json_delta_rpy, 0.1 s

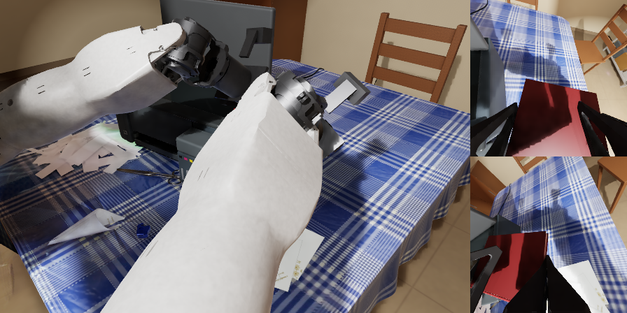R 654 -272 207, 75 24 -61, -6 -90 -43, 0. L 675 -157 230, 76 -19 -62, -5 -97 23, 90. Camera 225 -521 504, 57 59 -57, 72 -70 0

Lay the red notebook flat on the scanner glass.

{"right": {"position": {"x": 5.6, "y": 24.6, "z": 1.4}, "rotation": {"roll": 0.1, "pitch": -0.2, "yaw": 1.2}}, "left": {"position": {"x": 3.5, "y": 24.9, "z": 2.1}, "rotation": {"roll": 0.3, "pitch": 0.0, "yaw": 1.1}, "grip": 0.99}}
